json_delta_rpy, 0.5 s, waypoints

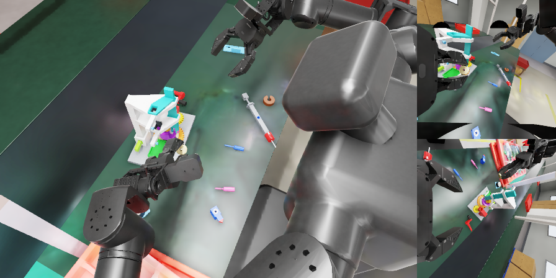R 401 -312 193, 41 58 -71, 84 -54 4, 104. L 358 8 176, 18 -76 -62, -55 45 -71, 34. Camera 101 321 886, 25 -46 -85, -88 -47 0

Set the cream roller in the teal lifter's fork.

{"right": {"position": {"x": -16.0, "y": 45.0, "z": 1.8}, "rotation": {"roll": -8.4, "pitch": -12.0, "yaw": 16.3}, "grip": 0.21}, "left": {"position": {"x": -0.4, "y": 0.1, "z": 0.1}, "rotation": {"roll": 0.0, "pitch": 0.0, "yaw": -0.1}, "grip": 0.00}}
